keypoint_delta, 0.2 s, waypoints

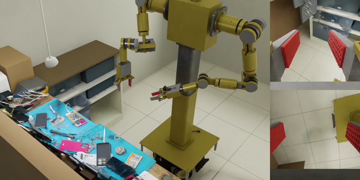R -72 1206 1781, 1 100 0, 80 -1 61, 83. L 121 1228 1716, -88 42 20, 21 -1 98, 44. Base. Camera 1283, 0 56 83, 100 0 0

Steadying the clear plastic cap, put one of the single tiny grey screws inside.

R500500500 L500500500501500504499500496 B510501503
